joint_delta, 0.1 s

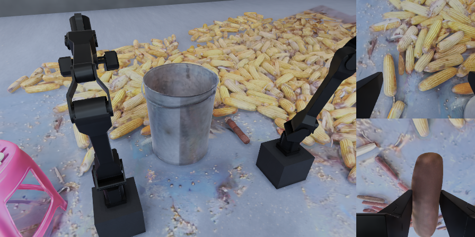R joints -122 103 123 -84 4 -135, -222 -661 417, -30 -33 -90, 25 -93 26, 24. L joints -1 71 75 -44 0 -1, 357 323 406, 76 -1 -65, -1 -100 1, 86. Camera -523 302 761, 78 -27 -57, -34 -94 -1

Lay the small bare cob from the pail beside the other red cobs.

R495509502507497504495
